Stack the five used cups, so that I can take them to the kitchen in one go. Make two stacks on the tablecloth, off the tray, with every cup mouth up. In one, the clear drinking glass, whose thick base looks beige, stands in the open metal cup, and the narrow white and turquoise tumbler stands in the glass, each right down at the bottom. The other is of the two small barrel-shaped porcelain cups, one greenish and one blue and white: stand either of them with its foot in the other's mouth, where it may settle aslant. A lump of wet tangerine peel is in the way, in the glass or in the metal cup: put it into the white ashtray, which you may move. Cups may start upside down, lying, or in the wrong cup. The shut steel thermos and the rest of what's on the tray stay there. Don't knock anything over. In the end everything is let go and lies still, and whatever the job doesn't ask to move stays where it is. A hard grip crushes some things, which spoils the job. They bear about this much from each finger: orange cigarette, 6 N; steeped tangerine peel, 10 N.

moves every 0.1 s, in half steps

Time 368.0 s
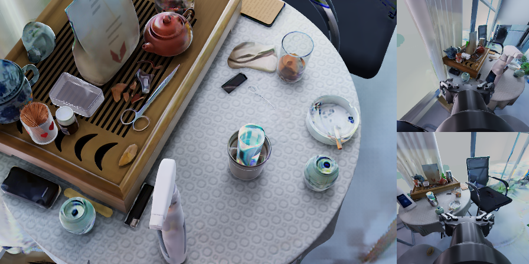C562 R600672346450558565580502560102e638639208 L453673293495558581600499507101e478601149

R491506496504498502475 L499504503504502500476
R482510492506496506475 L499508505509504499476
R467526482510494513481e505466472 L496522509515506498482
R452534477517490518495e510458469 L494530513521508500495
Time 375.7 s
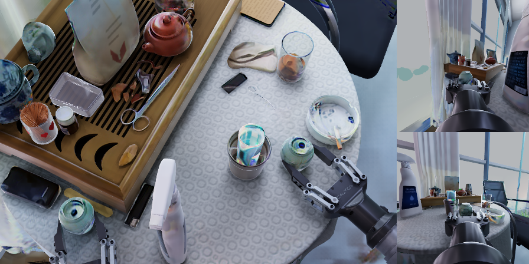C562 R542700347433505574574500567054e644652231 L453700319472508596596500528054e501650173

R501458497495498496490 L499450498490512499490
R504442495493496492490 L500430500486520496490e424448456
R511430475492486491490 L500416500487530498490e402436457
R515430457492474491490 L507416500489536502490
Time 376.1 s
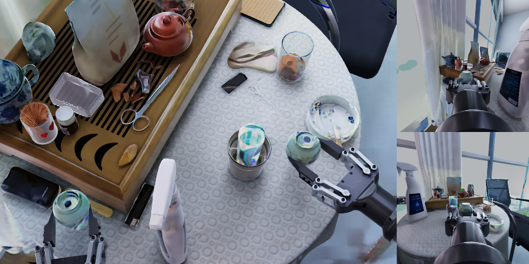C562 R543690344428514568569500572054e652646231 L453689318488519598599500512054e488641166

R516440456492472491490 L501428497490532503490
R513448463492476491490 L502440496491528501490
R506468478497488495490 L500464500496516500490
R500484493 L498484501
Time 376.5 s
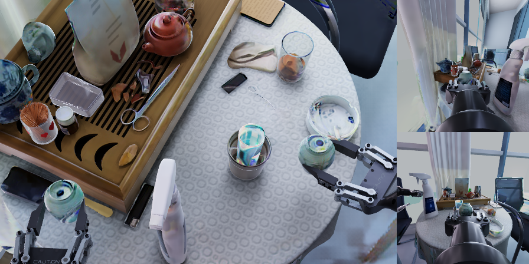C562 R545682338421521558559500581054e664636234 L453680317503524597600500496054e476632163

L503498501
hold
hold
R499500498521494484490 L500498500502506527490
R500500500542488469490 L500498500502514552490
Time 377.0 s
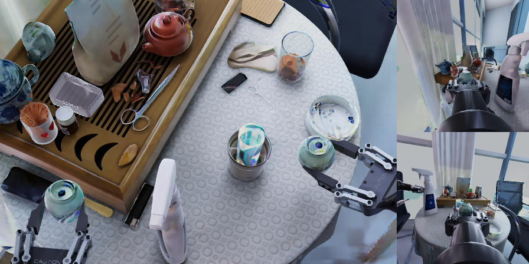C562 R545683337421521558556487582054e665636234 L453680317503524597599514493054e475632163

R500498500564482454490 L503498501503520577490
R500498500578478444490 L503500501505524596490
R497498499582478442490 L504498500505526601490
R498496501582478442490e506496510 L502500499504526599490
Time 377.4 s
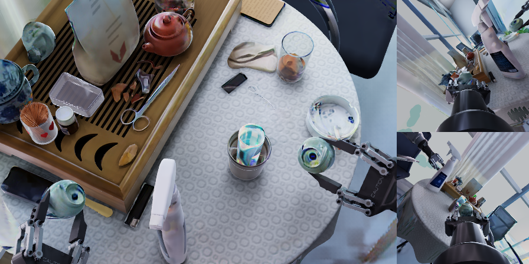C562 R545683337421521557525426562054e668634238 L453680317503524597564574479054e472629163

R498498501583478441490e510496513 L502500499504526599490
R501498502583478441490 L503500501504526599490
R500498500582478442490 L502500499502526600490
R498496501582478442490 L500500500503526602490
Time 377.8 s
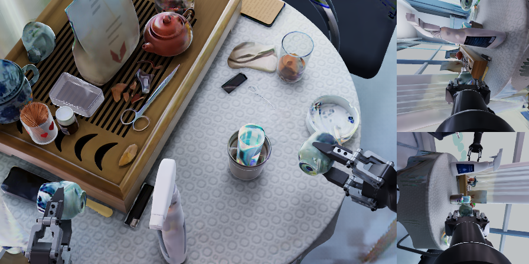C562 R546683337421521557478403506054e671632243 L453680317504525597490597476054e468626163

R498496501582478442490 L503498501505526601490
R498498501582478442490 L504500500504526599490
R500500500581478440490 L503502498504526599490e450462510
R500500500582478439490 L504500500504526599490e447460512
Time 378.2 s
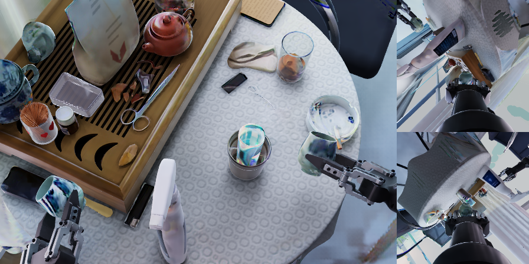C562 R546683338421522557444437446054e674630250 L452679318503524597423562487054e461621164

R496498498550486467490 L509502492503520561490
R495500496517492493490 L514500488502512520490
R496508489512490500490 L518500476504512511490
R496512486516486500490 L524500465507518517490
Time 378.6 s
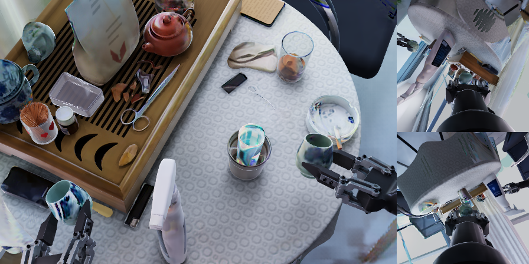C562 R544683336418517554445453431054e675629253 L456679314510522597411545499054e457616164

R495518480518482499490 L531504454507522521490
R494518481521480497490 L534502451507524524490
R493520479521480497490 L537502449507526524490
R494518478521480497490 L537500449509528525490
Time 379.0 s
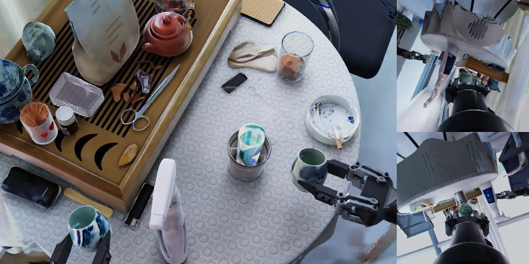C562 R542685331411511544455465418054e674631255 L465678304525519595406529519054e457610161

R494518478522480499490 L537502449509526525490
R494518481522480499490 L536504450508526526490
R494520481522482499490e486522499 L538502450509526525490
R493518479522482499490e483524494 L539502452508526523490e538506478
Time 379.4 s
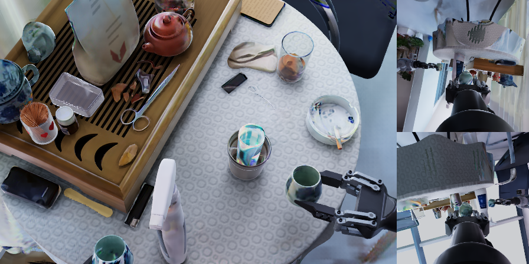C562 R540688325405505531469480407054e672634257 L474678294540518590408510539054e458606160

R495518482522482499490 L551502459507524517490e549520477
R495516487522482499490 L556500470509520511490
R497512490513488499490 L539496484507514508490
R498512492509492499490 L546498492505512501490e533528493
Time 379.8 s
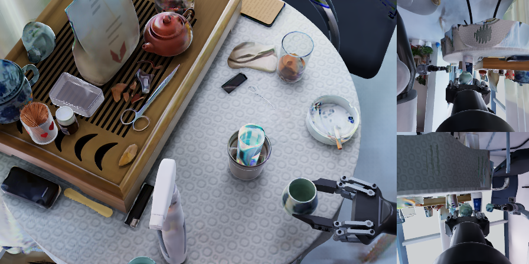C562 R539691322402503521479492403054e670637258 L484679288550518585414501551054e464609157

R496512489511490498490e485518490 L563498494506514499490e542540492
R495514491511490498490e481520488 L565498497505514497490
R498514501509496499490 L564498500505514497490
R501518502506498499490 L570498501507514496490e527538503
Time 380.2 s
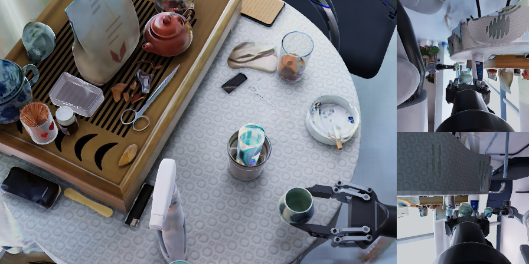C562 R538694320401502516484499401054e667641257 L497679287559514579420500560054e469615157

R499520498504496500490 L573496502506514494490e536542502
R499522498 L568498514504512495490
R501524502e481518488 L566498522505512497490
R501522502e481518483 L561496522507510496490
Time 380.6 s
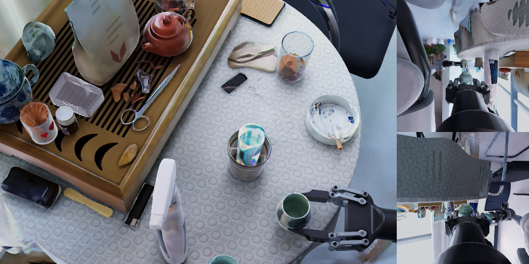C562 R537698319401502513487500401054e665643257 L511678290566509574426500567054e473623159

R503512505 L533498513502504496490e521530509
R505510504 L523500517501502497490e523530508
R502510503 L525500523503502498490
R501510502 L525498523
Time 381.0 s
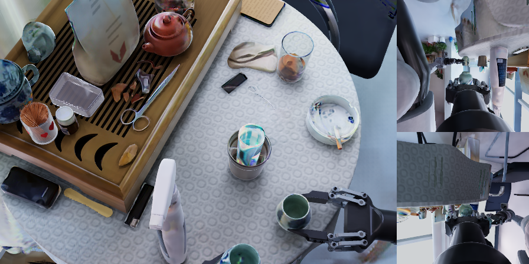C562 R538700319401502514486500401054e663645256 L517678294568506573427500568054e476629161

R500508500 L519502517501502497490
R500508500e489510488 L515502514
R501506502e488510486 L512502509
R502504503 L509502508500502500490
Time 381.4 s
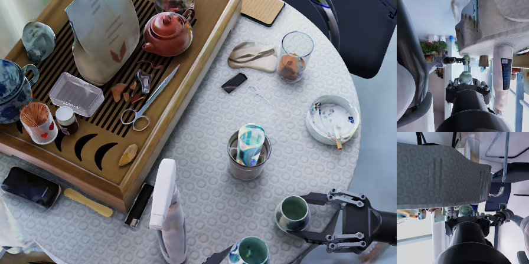C562 R537701319401502514486500401054e662646254 L520678296569505572428500569054e477632163

R502506503 L508500509
R501506502 L508500509
R501504502 L509502508502500499490
R501502502 L509500508
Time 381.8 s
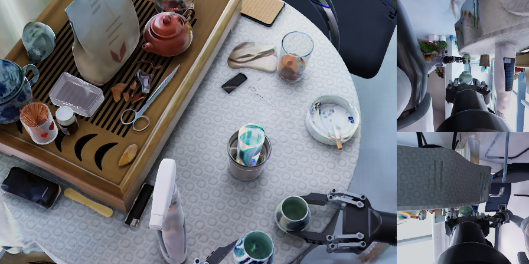C562 R538701319401502514486500401054e661646254 L521678298569504572428500570054e477634164

L506502506
Re491506489 L502502503
Re491506489
hold
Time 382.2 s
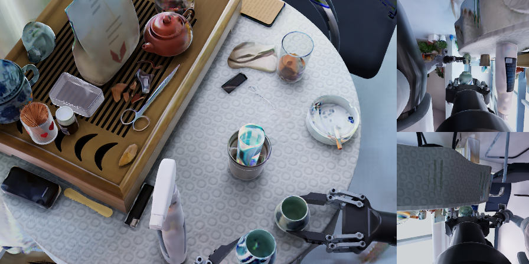C562 R537701319401502514486500401054e660647253 L522678299569504572428499570054e478635164

hold
hold
hold
hold
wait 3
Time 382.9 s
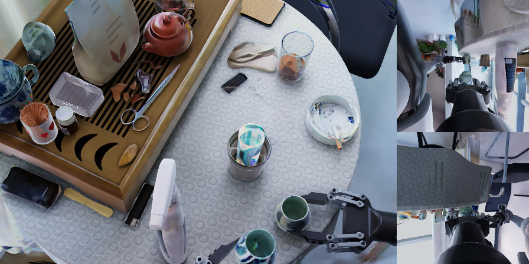C562 R538702319401502514486500401054e660647253 L522678299569504572428500569054e478635164

R499502498500500500518
R500502500500500500518
R500500500500500500516
R500500500500500500506
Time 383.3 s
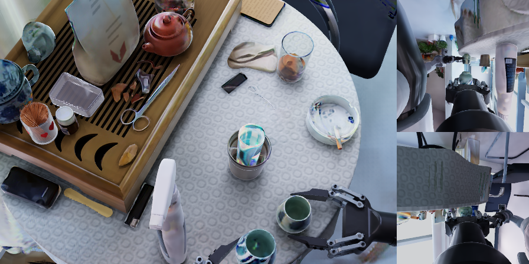C562 R538702319401502514486500401070e660647253 L522678299569504572428500569054e478635164

hold
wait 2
R506498499 L506500506
R512496497 L511500512
R532488495 L524500526501502497490
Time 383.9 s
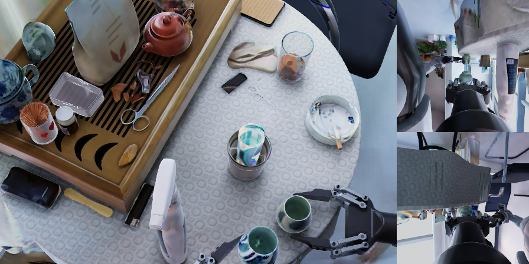C562 R540701319401502514486500401071e662646252 L523679301570504572428500570054e478637165

R547478494 L533500537
R555466491 L535502540
R552454491e532456472 L535504537502500499490e486524529
R539460491e518470467 L529502530e475514526
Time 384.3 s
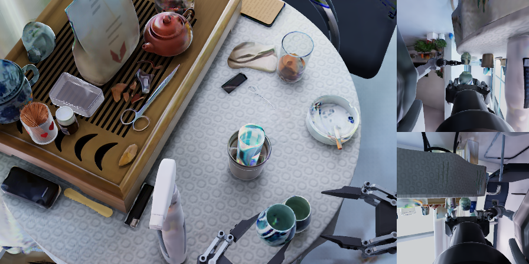C562 R550695318401502514486500401071e668638250 L530679309570503572428500570054e478643171

R532458495 L528504525
R528454496 L527504526502500499490
R527456494e513472474 L525500527e483516526
R516472496e496490465 L516502516e466504522
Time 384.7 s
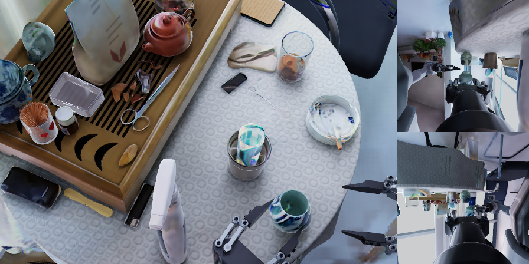C562 R555687317401502514486500401071e671632245 L535680314569502572428500569054e476646176

R509480499 L514502513
R507484500 L516502516501502497490
R506486499e491502475 L514500517e481508523
R505488497e485508470 L512502514e468500521
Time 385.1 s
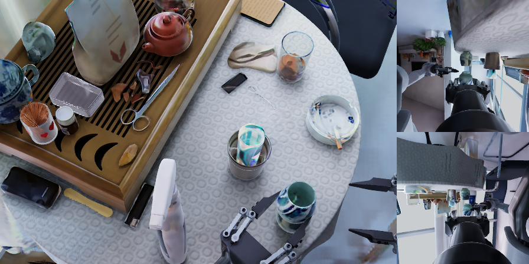C562 R557684317401502514486500401071e670632241 L538680317570501572428500570054e473648179

R504490500 L511500507
R504494500 L509498504
R500496500 L506500506
Re479516475 L507500508e469496518
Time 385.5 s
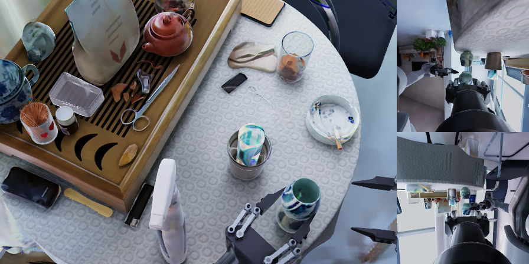C562 R557683316401502514486500401071e669632239 L539680319570501572428500570054e471649182

Re474518471 L508500509e462494522
R499496503 L507500505
L505500501
hold
